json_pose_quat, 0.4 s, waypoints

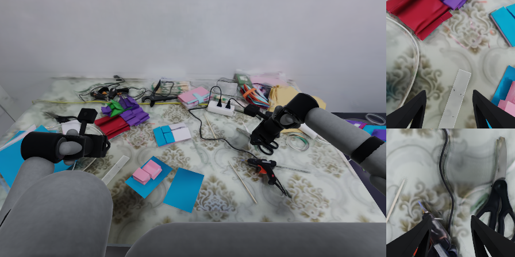R 541 -181 99, 24 29 -93, 76 -65 -1, 43. L 473 370 142, 65 -5 -76, -8 -100 0, 50. Base. Camera 63 60 643, 70 0 -72, 0 -100 1
{"right": {"position": [0.541, -0.181, 0.099], "rotation": [0.083, -0.893, -0.407, -0.170], "gripper": 0.043}, "left": {"position": [0.473, 0.370, 0.142], "rotation": [0.013, 0.938, -0.040, 0.345], "gripper": 0.050}, "base": [0.000, 0.000, 0.000]}

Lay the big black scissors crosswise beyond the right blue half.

{"right": {"position": [0.540, -0.180, 0.099], "gripper": 0.044}, "left": {"gripper": 0.052}, "base": [0.019, -0.006, 0.000]}
